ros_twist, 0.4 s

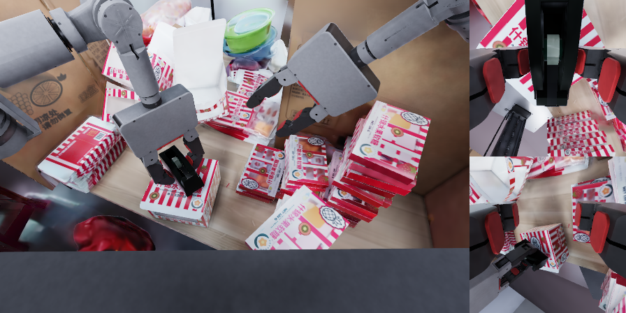R 632 -98 313, 28 50 -82, -41 -71 -57, 106. L 513 182 188, 0 0 -100, 60 -80 0, 52. Base. Head 0 54. Camera 137 0 801, 58 1 -82, -1 -100 -1

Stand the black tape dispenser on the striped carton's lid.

right_twist: {linear: {x: 0.000, y: 0.000, z: 0.000}, angular: {x: 0.00, y: 0.00, z: 0.00}}
right_gripper: {position: 0.106}
left_twist: {linear: {x: -0.003, y: 0.003, z: -0.007}, angular: {x: 0.00, y: 0.01, z: 0.01}}
left_gripper: {position: 0.041}
cmd_vel: {linear: {x: 0.000, y: 0.000}, angular: {z: 0.000}}
head: {pan: 0.00, tilt: 0.00}
